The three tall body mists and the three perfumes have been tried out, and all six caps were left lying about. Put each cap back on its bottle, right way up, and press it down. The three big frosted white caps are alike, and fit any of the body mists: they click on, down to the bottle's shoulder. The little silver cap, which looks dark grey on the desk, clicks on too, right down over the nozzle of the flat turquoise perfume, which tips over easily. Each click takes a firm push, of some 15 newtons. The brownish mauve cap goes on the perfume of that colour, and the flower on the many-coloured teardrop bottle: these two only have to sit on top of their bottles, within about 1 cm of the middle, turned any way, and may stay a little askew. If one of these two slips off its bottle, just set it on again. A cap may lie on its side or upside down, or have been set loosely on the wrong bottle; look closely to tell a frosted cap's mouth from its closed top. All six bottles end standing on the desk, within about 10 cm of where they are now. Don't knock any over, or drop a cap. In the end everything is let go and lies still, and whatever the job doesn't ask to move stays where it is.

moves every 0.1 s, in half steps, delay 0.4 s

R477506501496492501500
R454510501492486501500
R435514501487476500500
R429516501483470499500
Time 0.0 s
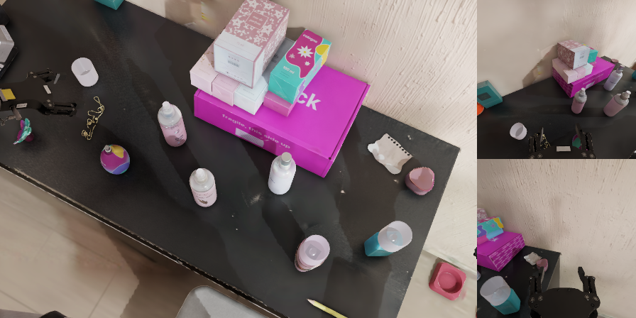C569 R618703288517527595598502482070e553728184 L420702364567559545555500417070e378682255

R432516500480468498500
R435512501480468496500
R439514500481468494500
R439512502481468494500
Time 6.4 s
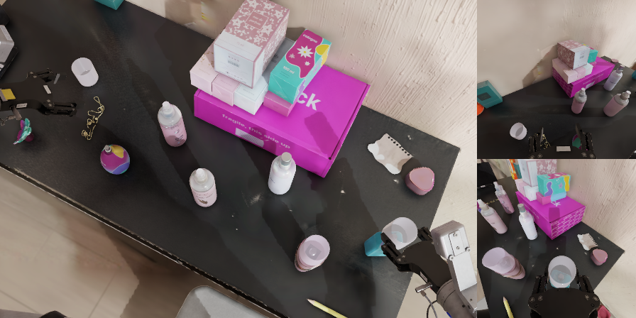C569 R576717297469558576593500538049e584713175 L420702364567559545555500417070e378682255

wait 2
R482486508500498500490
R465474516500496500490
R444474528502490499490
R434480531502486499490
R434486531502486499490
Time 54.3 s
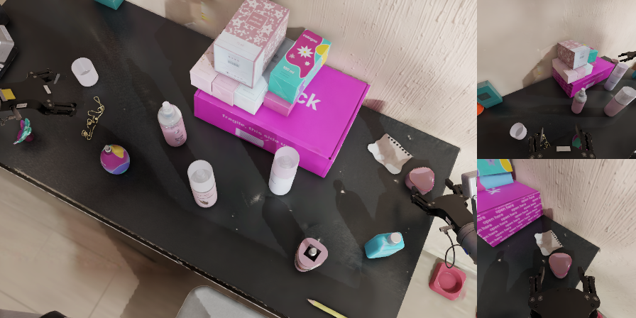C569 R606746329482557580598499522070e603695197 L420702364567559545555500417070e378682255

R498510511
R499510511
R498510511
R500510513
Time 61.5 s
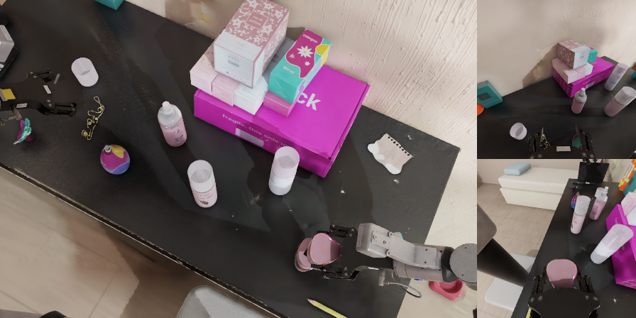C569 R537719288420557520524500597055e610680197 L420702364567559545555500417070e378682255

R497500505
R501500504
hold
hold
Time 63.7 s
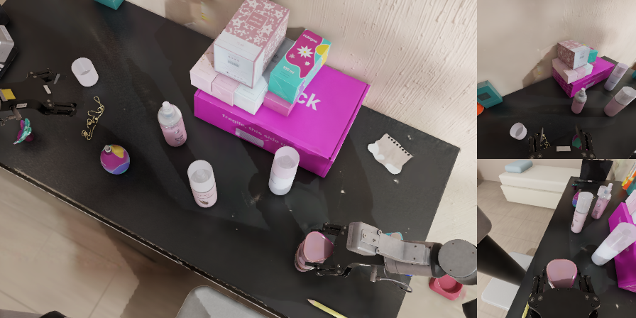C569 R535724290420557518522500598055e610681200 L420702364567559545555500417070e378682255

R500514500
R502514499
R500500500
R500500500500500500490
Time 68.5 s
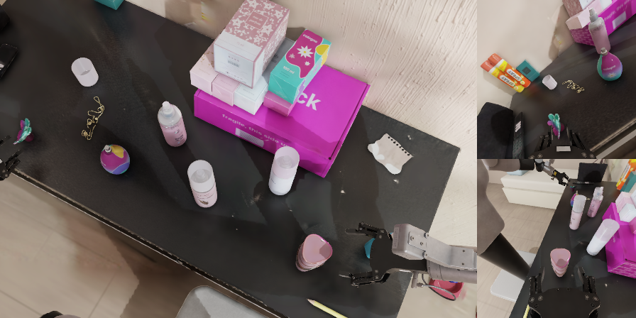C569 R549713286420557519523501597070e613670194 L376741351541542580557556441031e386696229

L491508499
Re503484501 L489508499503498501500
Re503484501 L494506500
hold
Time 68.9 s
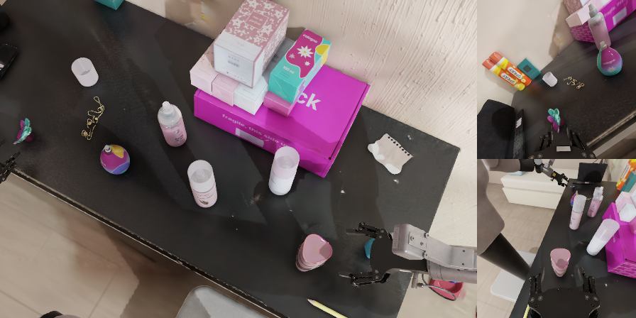C569 R549713286420557519523501597070e613669194 L373743350541542581557558442031e387696230

hold
hold
hold
hold
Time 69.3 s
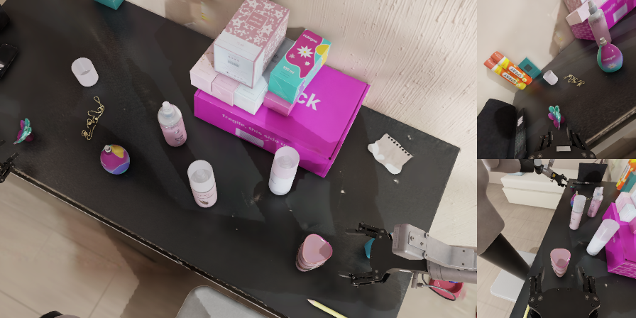C569 R549712286420557519523501597070e613668194 L372744350540541582557559443031e387697230

hold
hold
hold
L507508515501498502500
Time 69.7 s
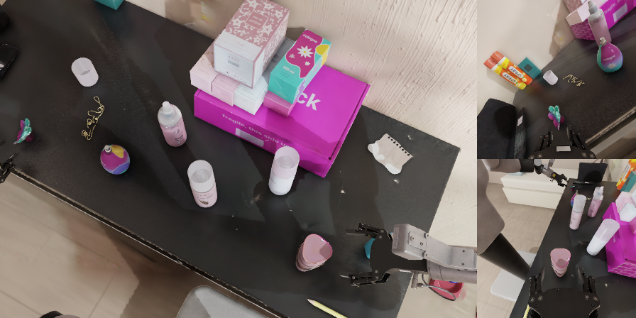C569 R549713286420557518523501597070e613668194 L372744350540541582557559443031e387697230

L513514525501496502500
L518514528500496500500
L512506517
L510504516
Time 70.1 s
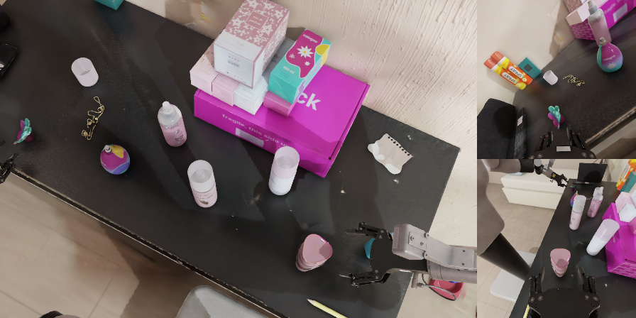C569 R549713286420557519523501597070e613667194 L372744351539541582557559443031e387697231

L508506516
L508506516500498500500
L506506513
L508504512
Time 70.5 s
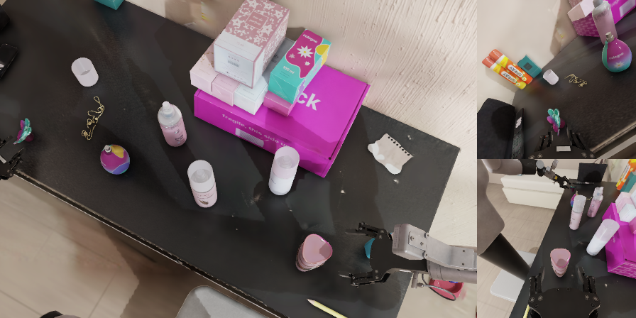C569 R549713286420557519523501597070e613667194 L375747355538541583558559444031e388699232

L506504513
L505504513
L503504509
L502502506
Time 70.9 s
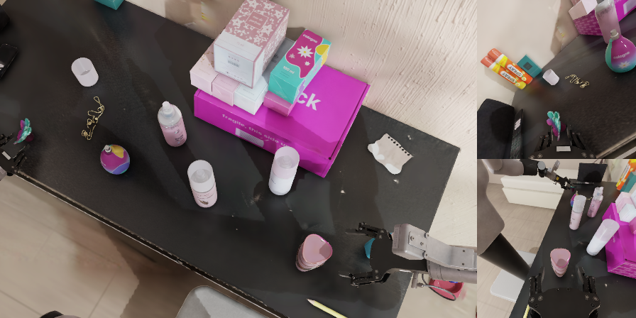C569 R549713286420557519523501597070e613667194 L376748357537541583558560445031e389700234

hold
hold
hold
hold
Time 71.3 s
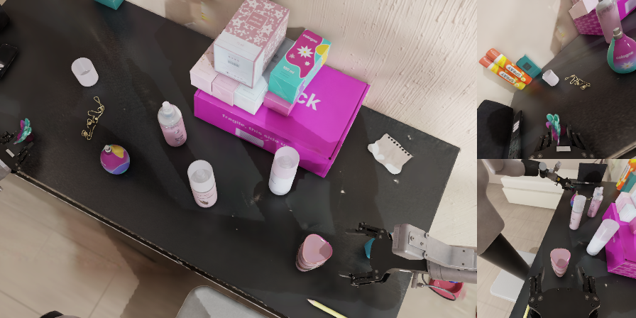C569 R549713286420557519523501597070e613667194 L377749359537541583558560445031e389701235

hold
hold
L500500500500498500469
L500500500500498500469
L502500499500500500481
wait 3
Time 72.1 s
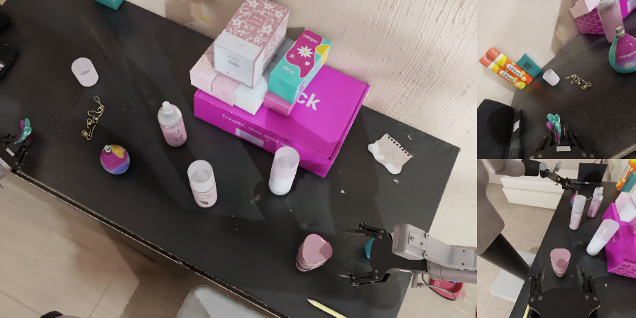C569 R549713286420557519523501597070e613667194 L377749359536541584559560445004e389701235

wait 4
L511478496
L521454493500502500497
L554438484500508500497
L581440477500512500497
L585450475502514499497
L571458478501514497497
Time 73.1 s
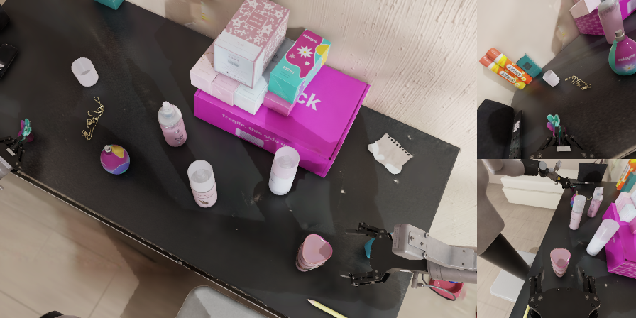C569 R549713286420557519523501597070e613667194 L379745358537541583559559445004e389700232

L563464481499512498497
L564464483500512500497
L568464481500512500497
L565464480500512500497
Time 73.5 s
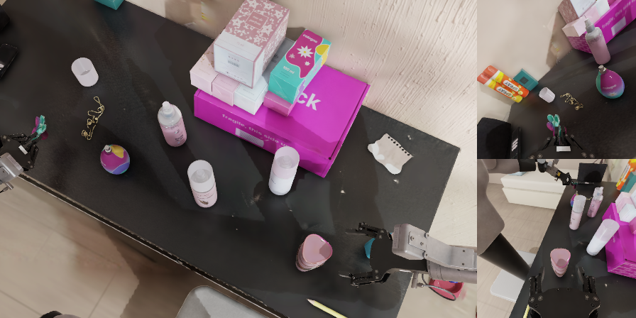C569 R549713286420557519523501597070e613667194 L394735354544541580554559440004e389697225

L565464480500512500497
L557468483502510499497
L550472485502508499497
L539478489499506498497
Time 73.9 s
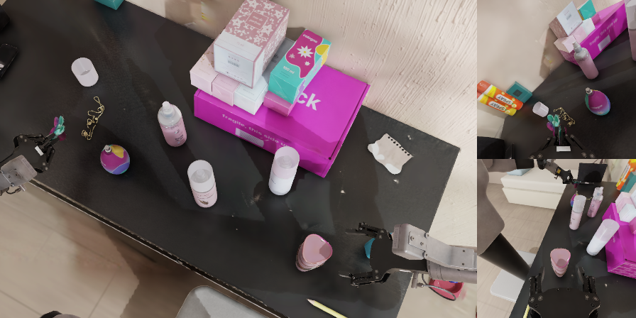C569 R549713286420557519523501597070e613667194 L407728350550542576549559435004e389696221

L527484493
L521488495500504500497
L519488494
L517488494
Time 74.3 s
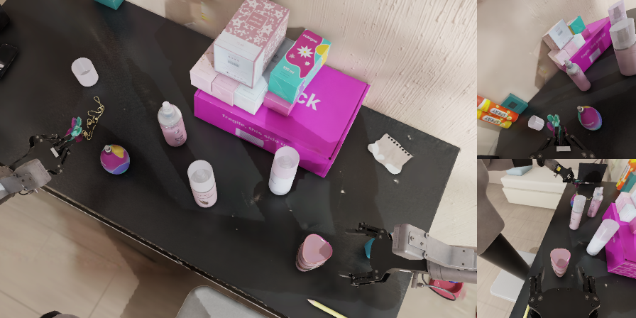C569 R549713286420557519523501597070e613667194 L417723347555541573545559433004e389694219

L515490495
L514492497
L512492498502502499497
L512492498
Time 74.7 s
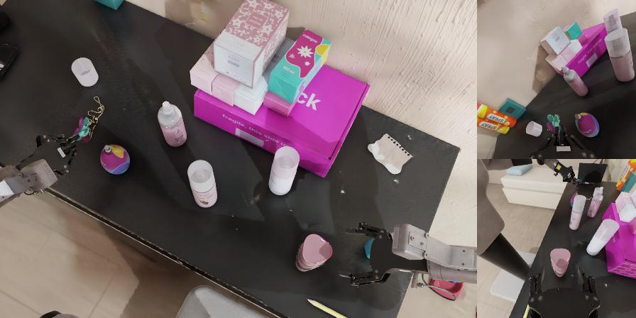C569 R549713286420557519523501597070e613667194 L420721346556542572544559432004e389694218

L511492496
L509494497
L504496499
hold
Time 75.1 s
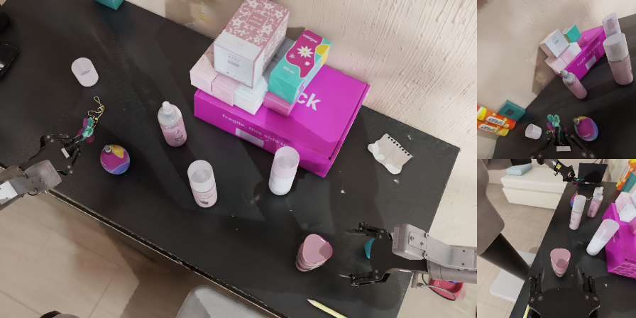C569 R549713286420557519523501597070e613667194 L423720346556541572544559432004e390694217

hold
hold
L513500495500496500497
L525500492500494500497
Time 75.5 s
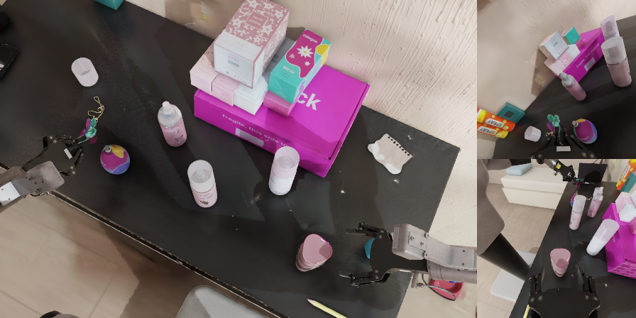C569 R549713286420557519523501597070e613667194 L424719345557541571543559432004e390694216

L530502488500494500497
L518502492
L515504493498498501497
L513506494498496501497
L515506493
L513506494499498498497
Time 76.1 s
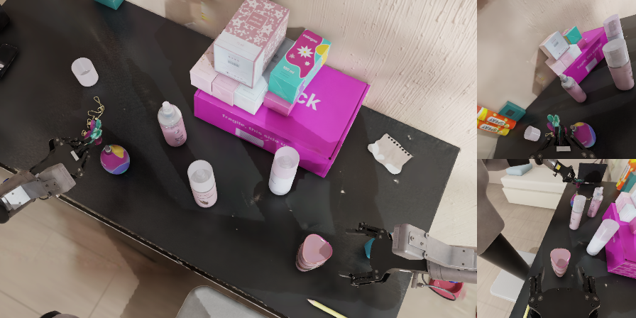C569 R549713286420557519523501597070e613667194 L428719344553541574546559434004e392694214

L513506494500496500497
L513506494
L511504494500498500497
L506502498
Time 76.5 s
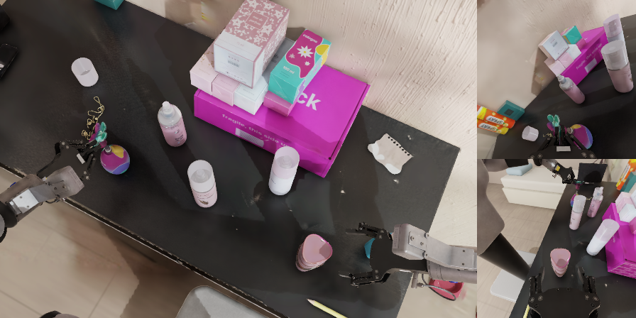C569 R549713286420557519523501597070e613667194 L430720343552542575548559435004e393695212

L504502499
hold
hold
hold
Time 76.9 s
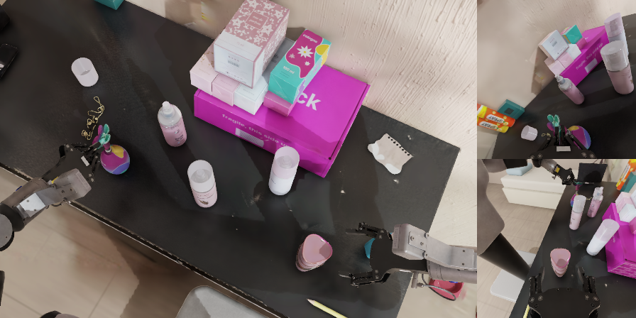C569 R549713286420557519523501597070e613667194 L431721342550542576549559436004e394695211

L502506499
L502510499
L502508499
L500508500
L500510500
L500508500
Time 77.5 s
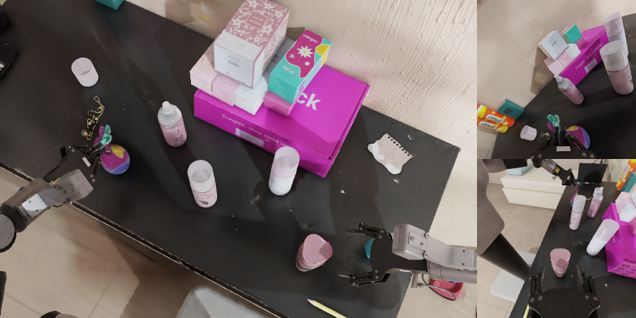C569 R549713286420557519523501597070e613667194 L432722342550542576549559436004e395695210

L501508502
L501510502
L500508500
L500508500
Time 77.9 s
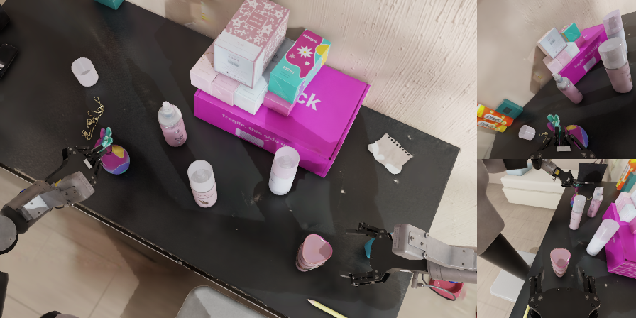C569 R549713286420557519523501597070e613667194 L432724341550542576549559436004e395695210

L501510502
L503508501
L502508499
L500510500
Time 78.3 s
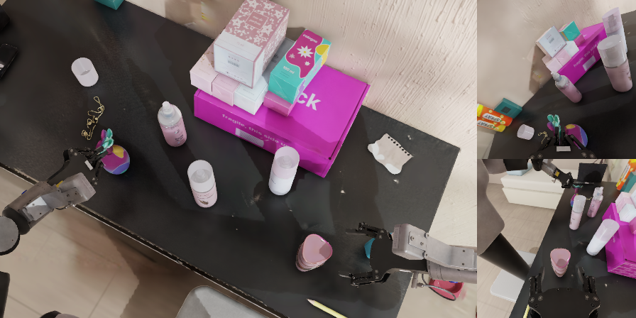C569 R549713286420557519523501597070e613667194 L431725342550542576549559436004e395696210

L501508502
L500500500
L500500500
hold
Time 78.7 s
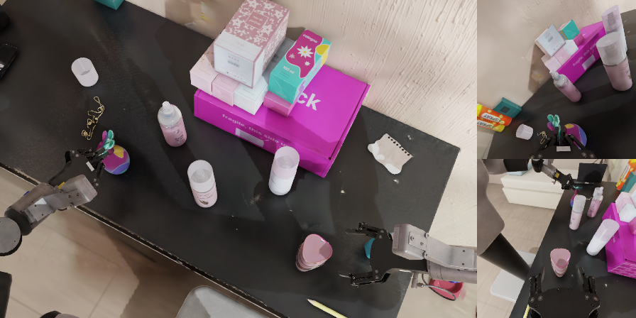C569 R549713286420557519523501597070e613667194 L432727342550541576549559436004e395696210

hold
hold
L500502500500500500540
L500502500500500500540
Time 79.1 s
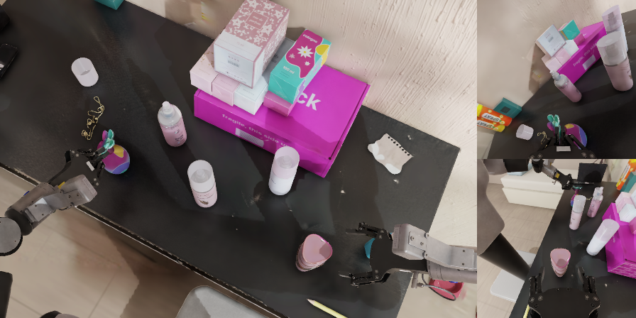C569 R549713286420557519523501597070e613667194 L432727342550541576549559436004e395696210

L500500500500500500540
L500500500502500499539
L500500500502500499526
L500498500500500500514
hold
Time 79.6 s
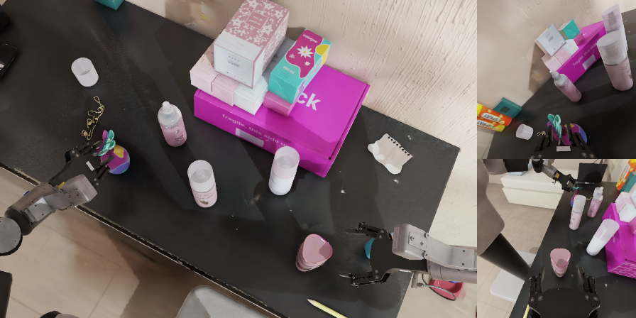C569 R549713286420557519523501597070e613667194 L432727342550542576549559436043e395696210

hold
hold
hold
L487488479
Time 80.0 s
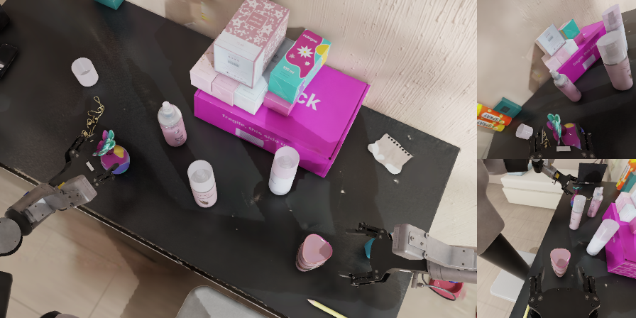C569 R549713286420557519523501597070e613667194 L431727342550541576549559436069e396696210

L471478459
L447488474492508507500
L431500496483516512500
L434508524480522517500
L448516539479524520500
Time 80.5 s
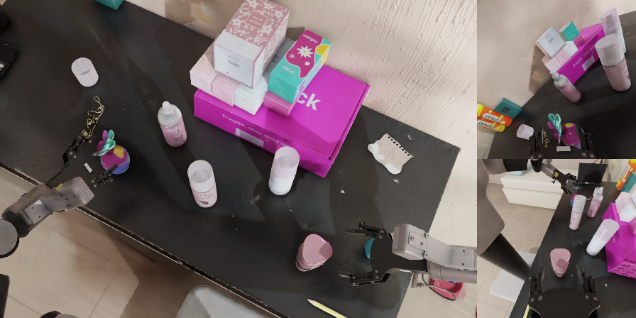C569 R549713286420557519523501597070e613667194 L429725338550541576549559436069e394694210

L462516544480526522500
L469514544482526521500
L474512543484526522500
L479510543485526524500
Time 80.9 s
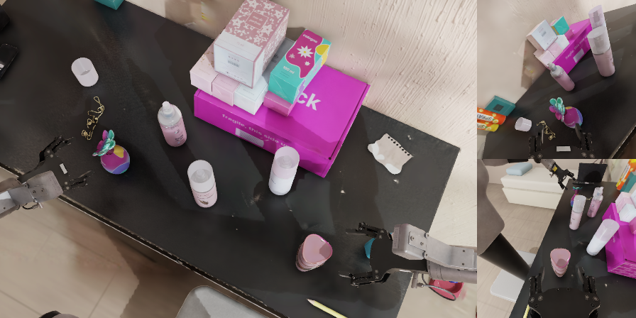C569 R549713286420557519523501597070e613667194 L418727340556556561533553422069e386687219

L483510542487528525500
L486510541490528527500e483434599
L488512538490528527500e490432594
L489514535491528529500
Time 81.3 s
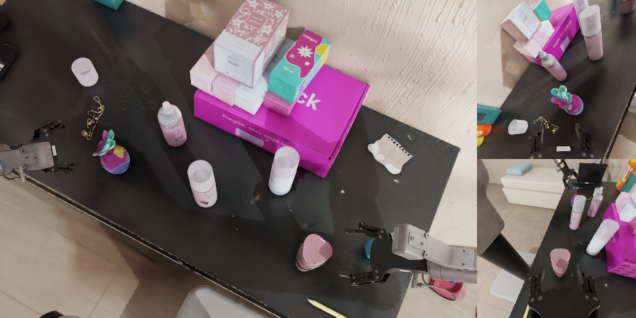C569 R549713286420557519523501597070e613667194 L413729348556572542509546411069e377678239

L489512535493526528500
L491512535495528529500
L493510534497528528500
L493510534499528528500
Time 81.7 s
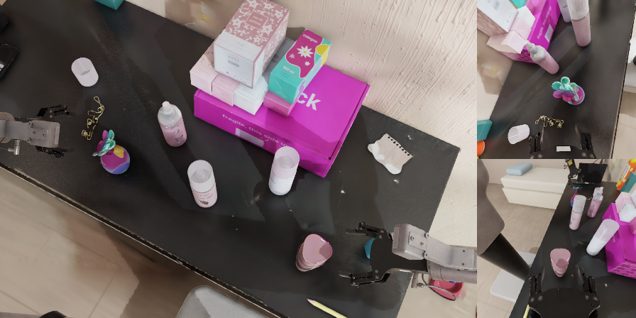C569 R549713286420557519523501597070e613667194 L410731356548584527482539410069e375668257

L493510534501528527500
L494510532503528527500
L496508533505528526500
L496508533506528525500
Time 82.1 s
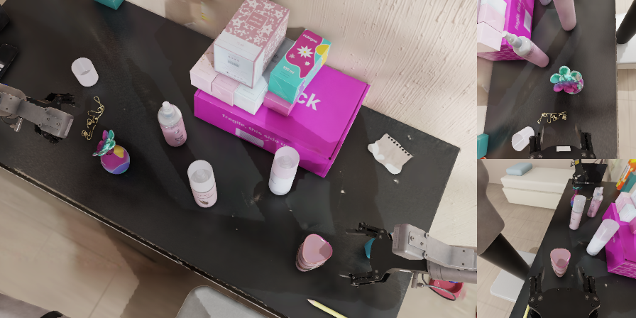C569 R549713286420557519523501597070e613667194 L409733363535592517458532415069e378661272

L497508535508530525500
L496508533508530525500
L496508533510528524500
L499508534512528521500
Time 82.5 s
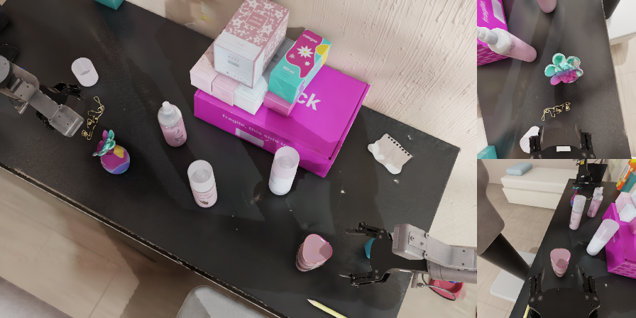C569 R549713286420557519523501597070e613667194 L408734370520597515436524427069e383656282

L499510534513530521500
L499510534513530521500
L501510534515530518500
L503508535517530518500
